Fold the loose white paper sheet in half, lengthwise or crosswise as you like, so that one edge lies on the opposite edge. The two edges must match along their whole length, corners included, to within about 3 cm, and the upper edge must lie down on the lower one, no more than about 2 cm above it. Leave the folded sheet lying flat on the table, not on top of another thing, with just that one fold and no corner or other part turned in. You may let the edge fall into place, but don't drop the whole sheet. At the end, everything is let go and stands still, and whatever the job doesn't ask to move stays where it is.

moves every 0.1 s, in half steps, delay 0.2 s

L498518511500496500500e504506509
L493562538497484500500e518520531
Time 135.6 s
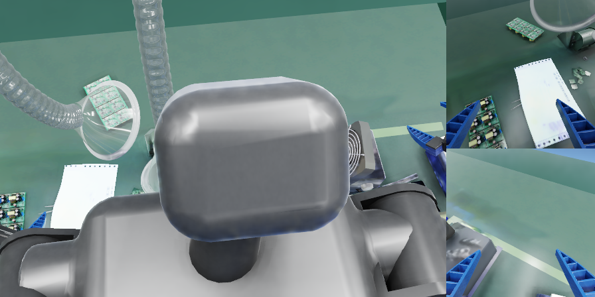C566 R611738374453555569582499557102e609674276 L388746324525558577596499470102e424701234

L502610568493476500500e534534557
L527628587491476501500e543538573
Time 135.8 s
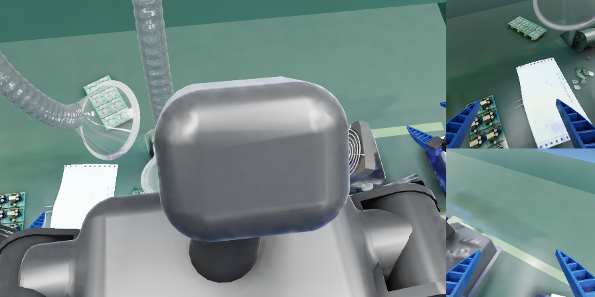C566 R611738374453555569582499557102e609674276 L386752327520560578597499476102e426703237

L545612586493484500500e542530568
L542570561496492501500e528518549
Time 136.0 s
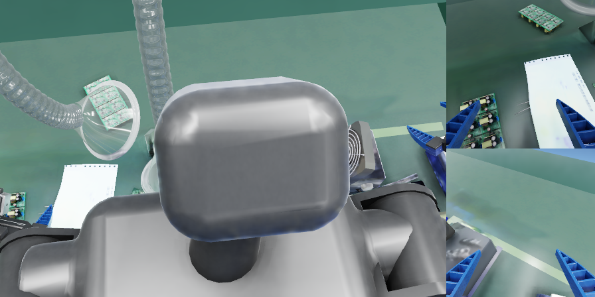C566 R611738374453555569582499557102e609674276 L387766335511563577599500486102e430706243

L521528529e513508521
L508506507
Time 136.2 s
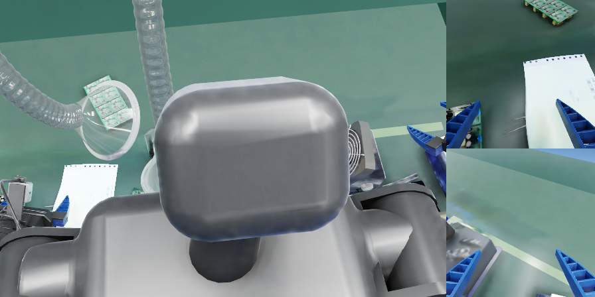C566 R611738374453555569582499557102e609674276 L391774342508564576599500489102e433708248

hold
hold
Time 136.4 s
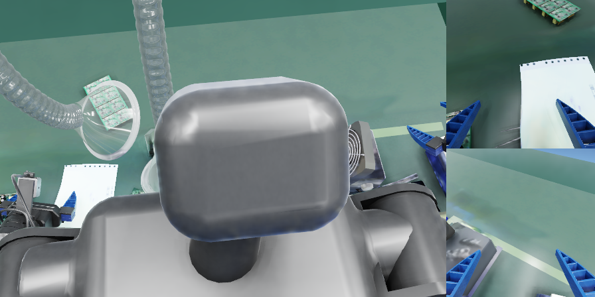C566 R611738374453555569582499557102e609674276 L392774343508564576599500489102e434709250

hold
L502504499499500498460
L502508499499500498460
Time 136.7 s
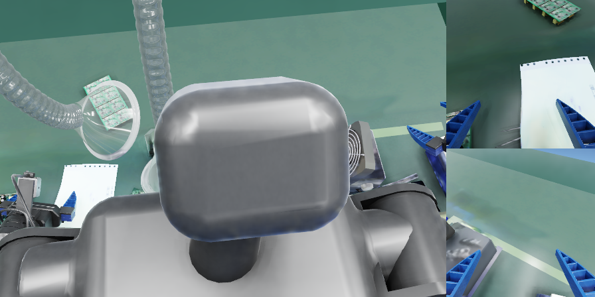C566 R611738374453555569582499557102e609674276 L392774343508564576599500489102e434709250

L501510502500502500460
L500506503501502502460e470490480
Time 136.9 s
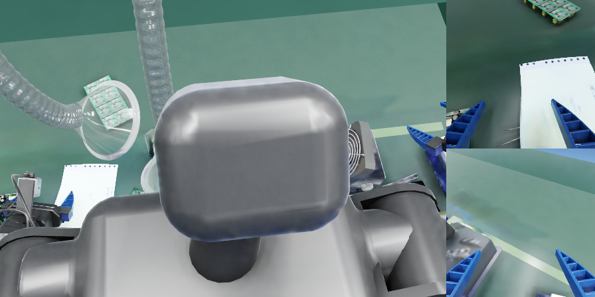C566 R611738374453555569582499557102e609674276 L392775343508565576599499489071e434709250

L500506503500500500470e466488473
L504512492497502500485
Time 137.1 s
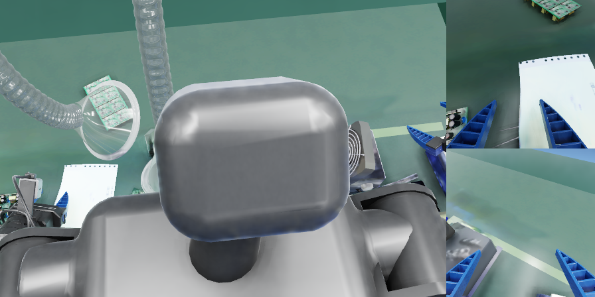C566 R611738374453555569582499557102e609674276 L392775344508564577599500489043e432708248

L505510496
L499508498e475490486
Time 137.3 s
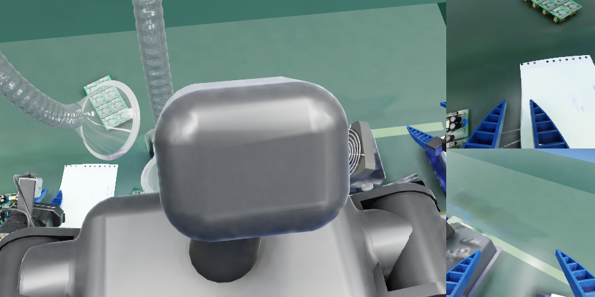C566 R611738374453555569582499557102e609674276 L393777343509565576599500489029e430707247

L500508500e468488484
L501512494
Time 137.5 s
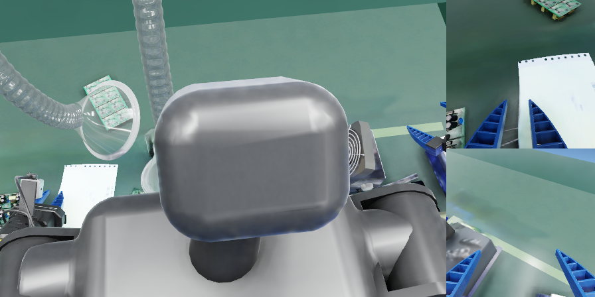C566 R611738374453555569582499557102e609674276 L393777344509564576599500489029e428707246

L503510498
L500506500
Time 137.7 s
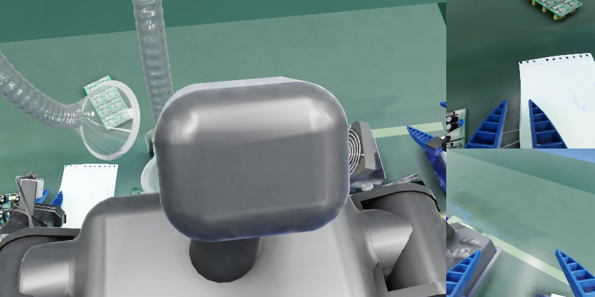C566 R611738374453555569582499557102e609674276 L393778343509564576599500489029e426706245

L501506502e474490492
L500508500e470488490
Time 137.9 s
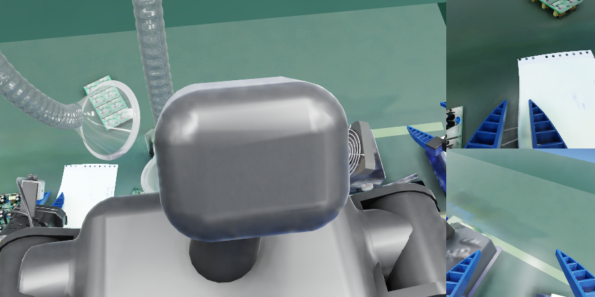C566 R611738374453555569582499557102e609674276 L393779343509565576599500489029e425706245

L501512494
L500510497
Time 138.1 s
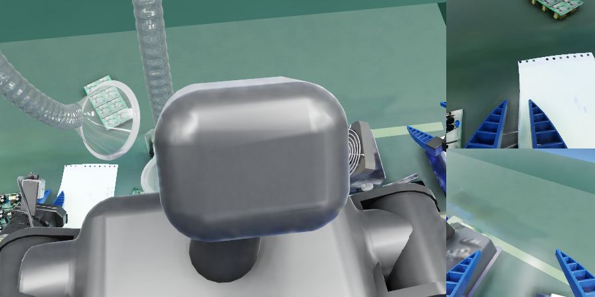C566 R611738374453555569582499557102e609674276 L393780344509564576599500489029e423705244

L500500500
hold
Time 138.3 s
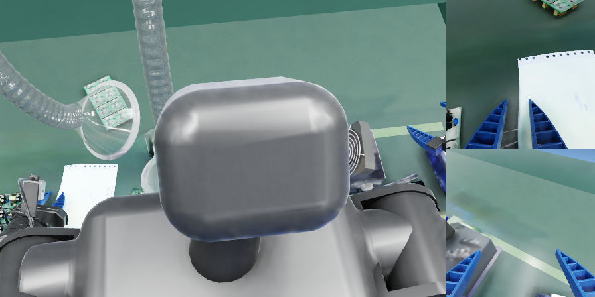C566 R611738374453555569582499557102e609674276 L393780343509564576599500489029e422705244

hold
hold
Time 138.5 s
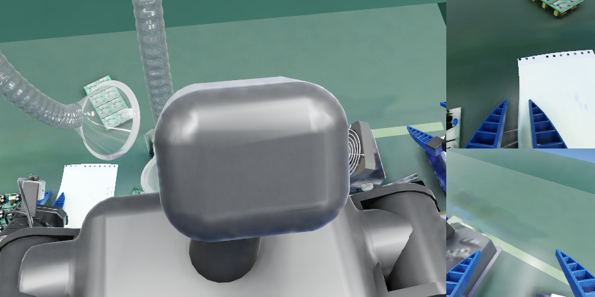C566 R611738374453555569582499557102e609674276 L393780344509564576599500489029e422705244

L500500497500500500472
L500500497500500500472
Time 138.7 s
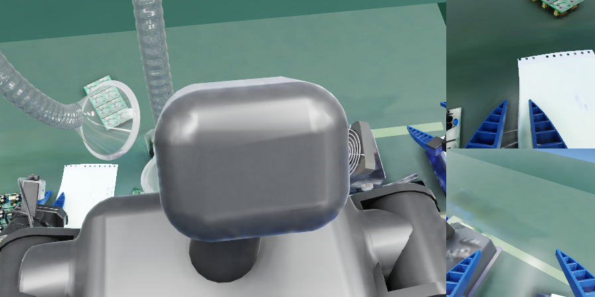C566 R611738374453555569582499557102e609674276 L393780344509564576599500489029e422705244

L498500497500500500484
L499500498500500500492
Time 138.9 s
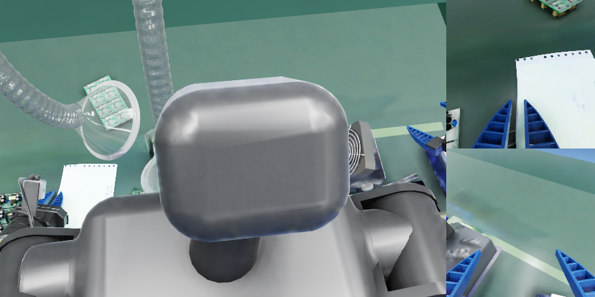C566 R611738374453555569582499557102e609674276 L393780343509564576599500488009e422705244

L497500500500500500492
L499500498500500500492
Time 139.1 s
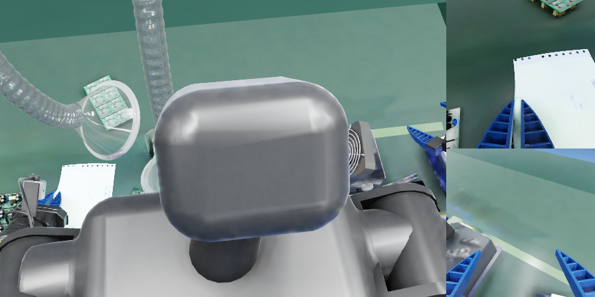C566 R611738374453555569582499557102e609674276 L393780343509564576599500488009e422705244

L484476536
L469452572
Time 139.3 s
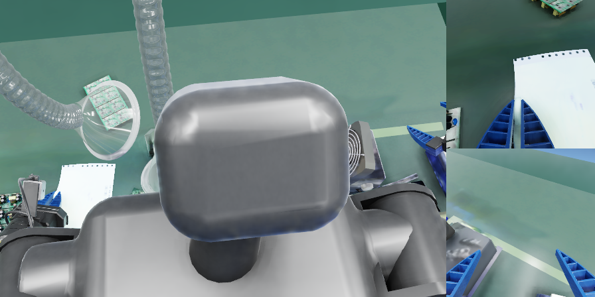C566 R611738374453555569582499557102e609674276 L393780343509564576599500488009e421705244

L463432599504500502492
L465434598
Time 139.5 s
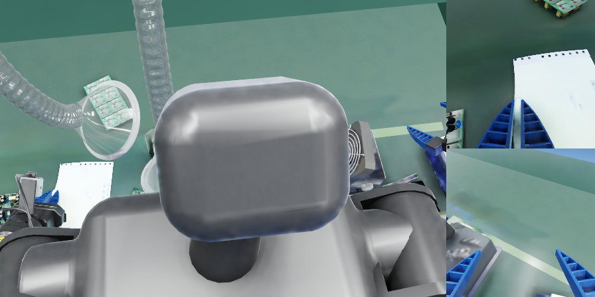C566 R611738374453555569582499557102e609674276 L390776349509565575599499489009e419705247

L465436595
L462436594501498502492
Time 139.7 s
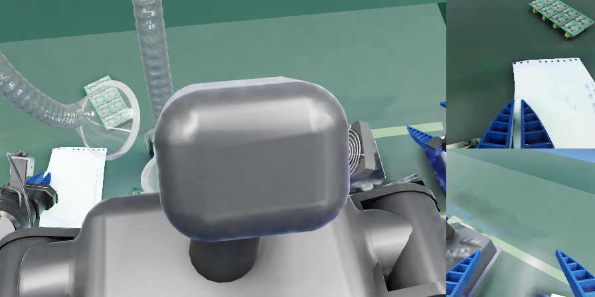C566 R611738374453555569582499557102e609674276 L386770359509565576599499490009e414704253

L464436593
L465436595
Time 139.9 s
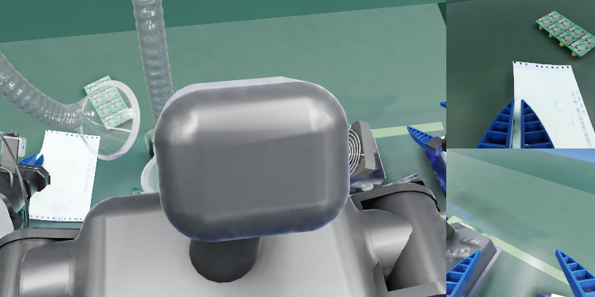C566 R611738374453555569582499557102e609674276 L382764367508565576600499491009e410704260

L480460557
L497484522
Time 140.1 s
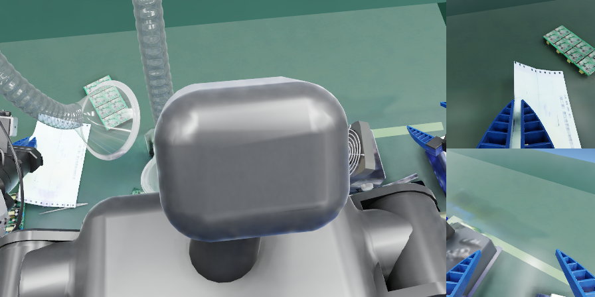C566 R611738374453555569582499557102e609674276 L378758377507565576600499491009e406702267

hold
hold
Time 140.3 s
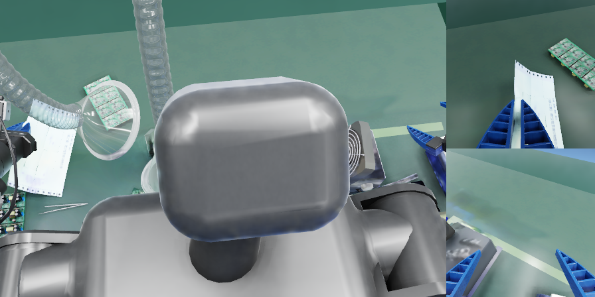C566 R611738374453555569582499557102e609674276 L377756379507564576600500491009e405702270

L502498503
L502498503
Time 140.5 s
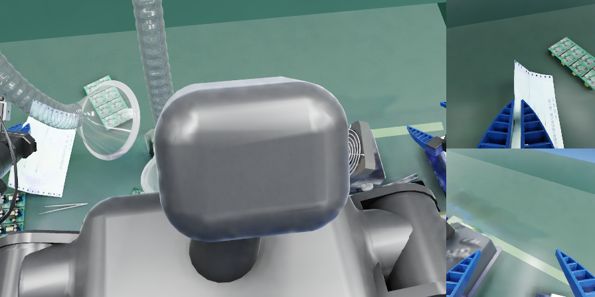C566 R611738374453555569582499557102e609674276 L377756379507565576600500491009e405702270

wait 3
L504512502500498500506
L508522504
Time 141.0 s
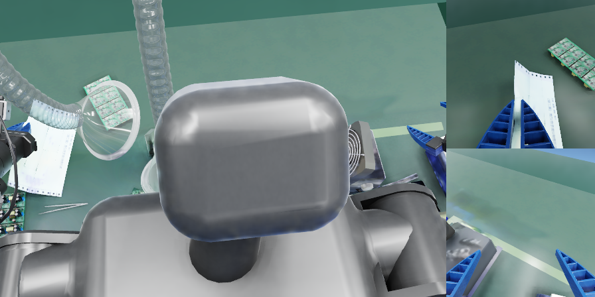C566 R611738374453555569582499557102e609674276 L378756379507564576600500491009e405702270

L514528505500496500500
L512526506501496502500
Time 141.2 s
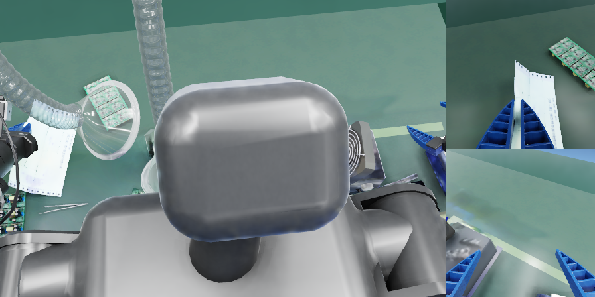C566 R611738374453555569582499557102e609674276 L378758380507565576600499492009e406702270

L515526507502496499500
L509522506
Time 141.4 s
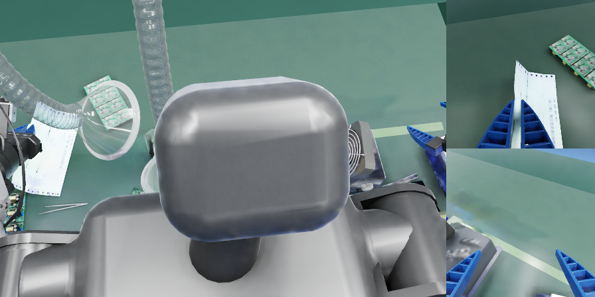C566 R611738374453555569582499557102e609674276 L380761380505564576600500493009e408703271

L516514501500496500500
L524510499500494500500
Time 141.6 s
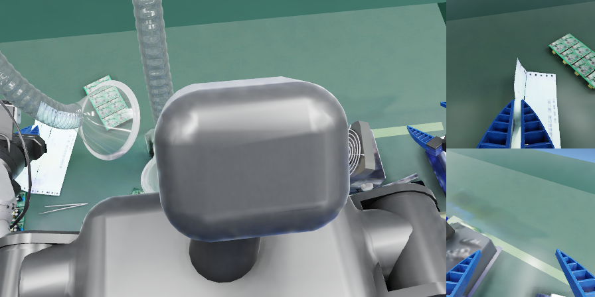C566 R611738374453555569582499557102e609674276 L380763381505564577600500494009e409704271

L530510498502494499500
L526510496502494499500
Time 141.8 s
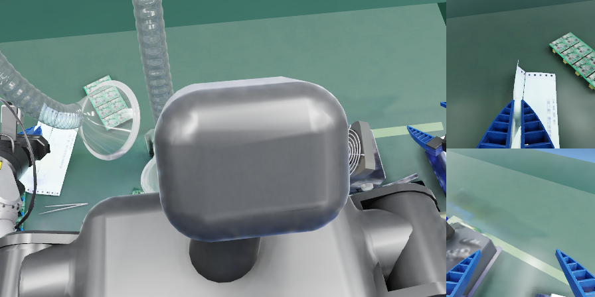C566 R611738374453555569582499557102e609674276 L383764381503564576600499497009e411705271

L526510496499494498500
L526512496499494496500
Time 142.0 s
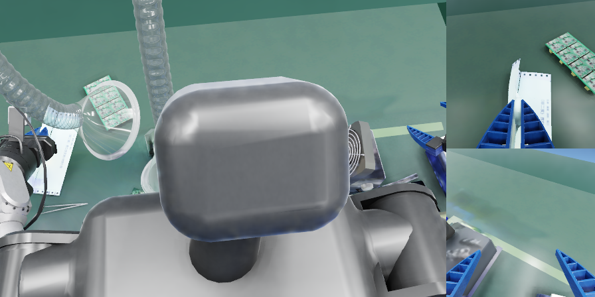C566 R611738374453555569582499557102e609674276 L386766381501564577600499499009e414706270

L525514497501494494500
L522518496501494494500
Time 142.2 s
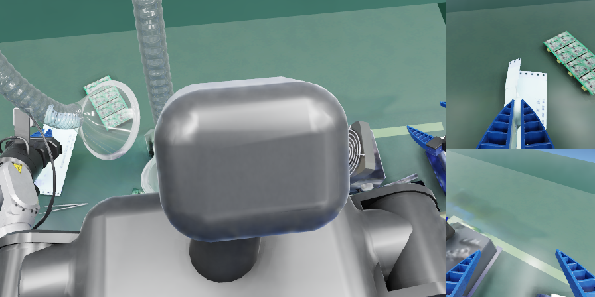C566 R611738374453555569582499557102e609674276 L388767380501564577600497501009e417707270

L522518496501494494500e503502490
L518516497501494494500e495498489
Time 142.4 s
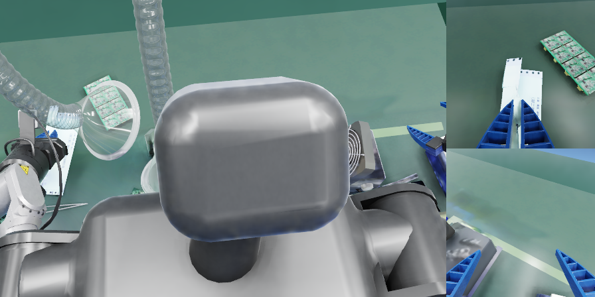C566 R611738374453555569582499557102e609674276 L391768380500564577600495503009e418708269

L515520494499496496500
L514522495500496493500
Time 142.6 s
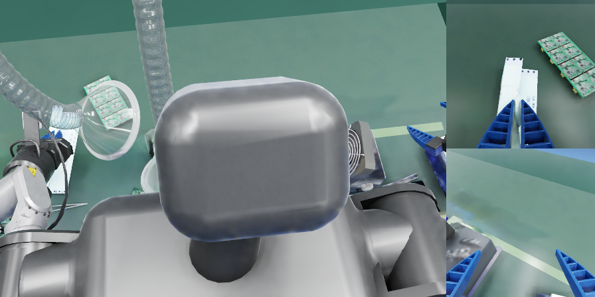C566 R611738374453555569582499557102e609674276 L393770380500564577600493506009e419708269

L518528494500496490500
L512522493500496493500
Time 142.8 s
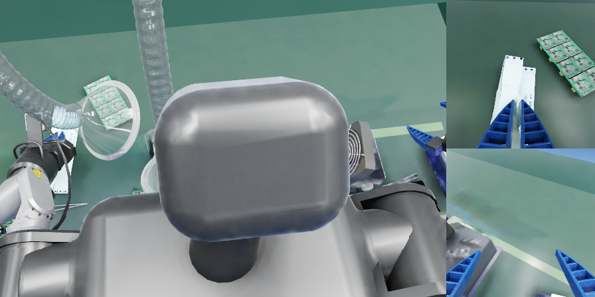C566 R611738374453555569582499557102e609674276 L394771380500563577599490507009e419708268

L508520494498496494500
L507516500500494493500e489496498
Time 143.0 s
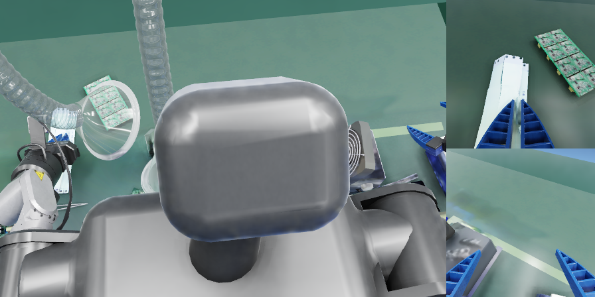C566 R611738374453555569582499557102e609674276 L396774379501564577599487509009e420708269

L506510501501496494515e486496498
L500504497500500500515
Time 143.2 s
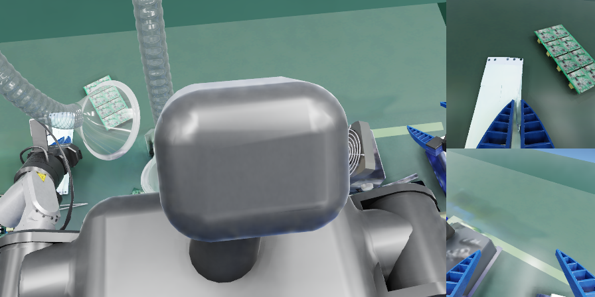C566 R611738374453555569582499557102e609674276 L397776380501563577598484511009e419708269

L498502497500500500511
hold
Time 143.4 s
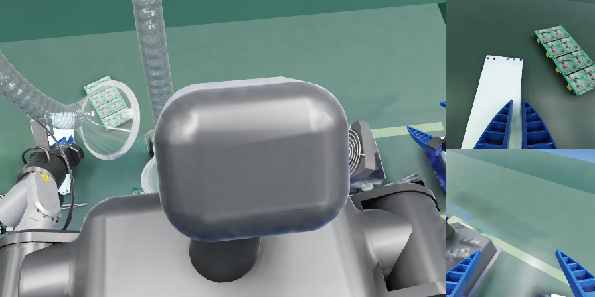C566 R611738374453555569582499557102e609674276 L397776380502563577598484511021e419708269

hold
hold
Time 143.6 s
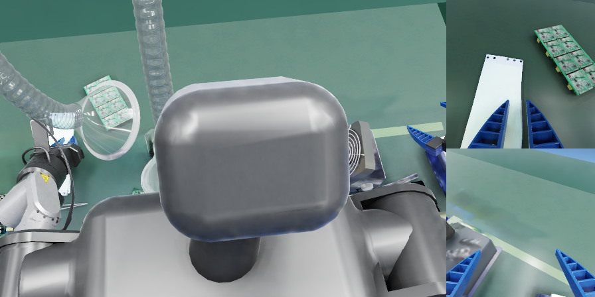C566 R611738374453555569582499557102e609674276 L397776380502563577598484511023e419708269

hold
L497462472
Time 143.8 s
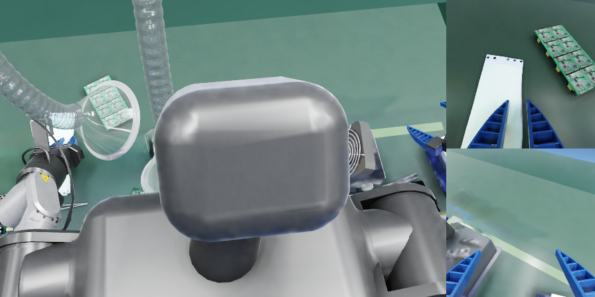C566 R611738374453555569582499557102e609674276 L397776379502563577598484511023e419708269

L497424445
L489422421
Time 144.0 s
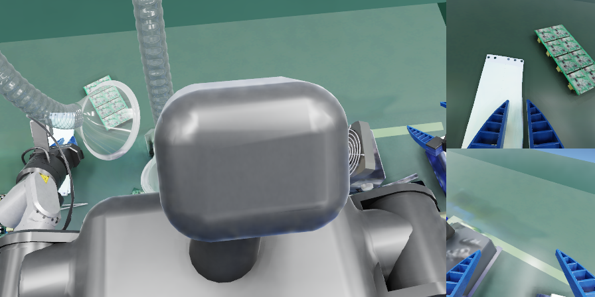C566 R611738374453555569582499557102e609674276 L397773378502564577598484511023e419708265

L488434409
L486442403e487468398
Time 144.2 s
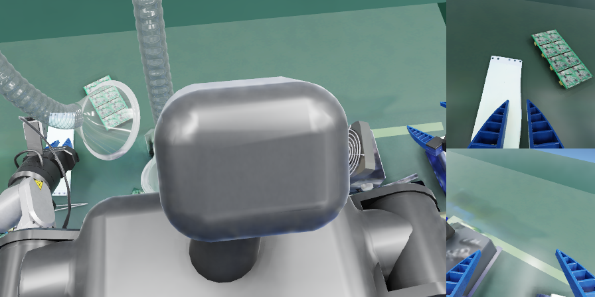C566 R611738374453555569582499557102e609674276 L397765370502563578598484510023e419707256

L485440405e484458400
L492468441
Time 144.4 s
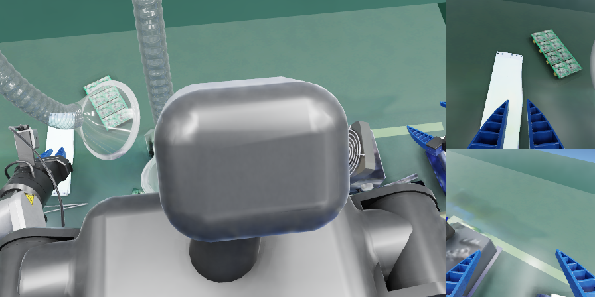C566 R611738374453555569582499557102e609674276 L395758361502563578598483511023e419704246

L497492480
hold
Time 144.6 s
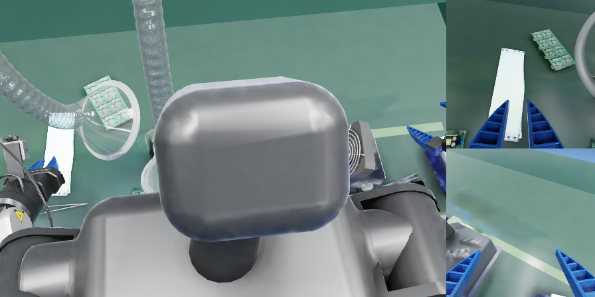C566 R611738374453555569582499557102e609674276 L394754353502564577598484511023e417702240

hold
hold
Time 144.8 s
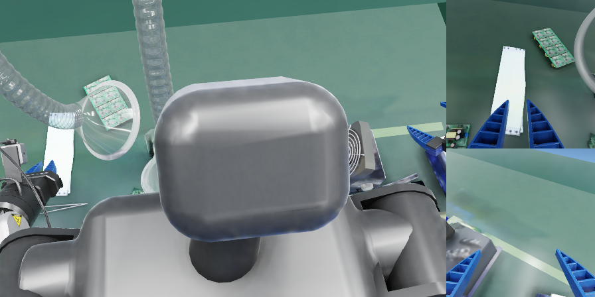C566 R611738374453555569582499557102e609674276 L394754353502563577598484511023e417701239

hold
hold
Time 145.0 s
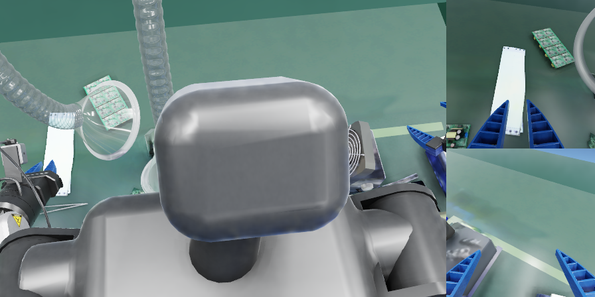C566 R611738374453555569582499557102e609674276 L395754353502563577598484511023e417701239

hold
hold
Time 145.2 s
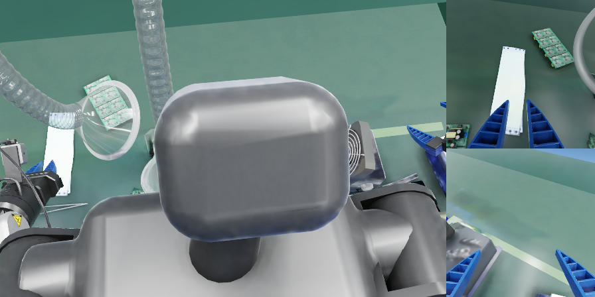C566 R611738374453555569582499557102e609674276 L395754353502563577598484511023e417701239

hold
hold
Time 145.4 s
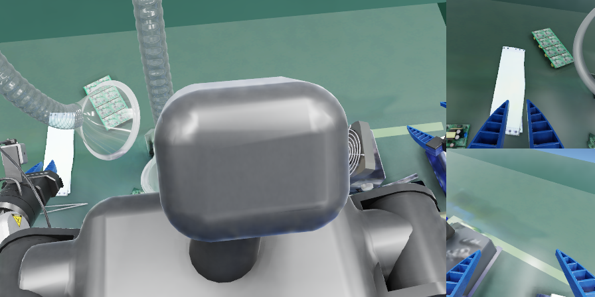C566 R611738374453555569582499557102e609674276 L395754353502563577598484511023e418701239

hold
hold
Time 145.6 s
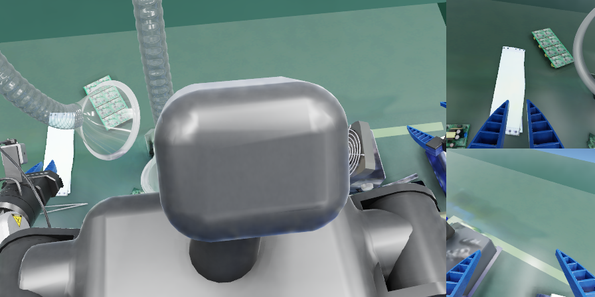C566 R611738374453555569582499557102e609674276 L395754353502563577598484511023e418701239

hold
hold
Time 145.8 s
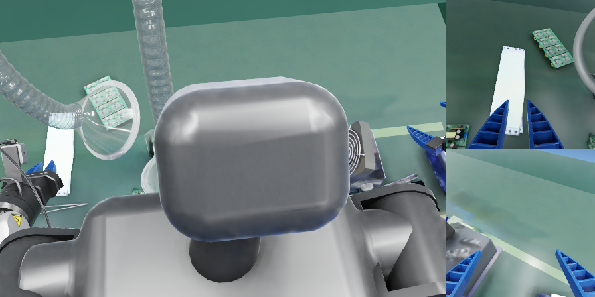C566 R611738374453555569582499557102e609674276 L395754353502563577598484511024e418701239

hold
hold
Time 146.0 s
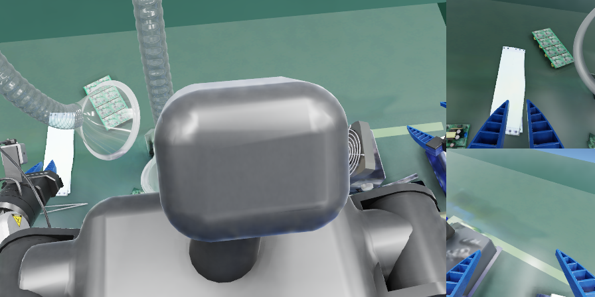C566 R611738374453555569582499557102e609674276 L395754353502563577598484511024e418701239

hold
hold
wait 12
done
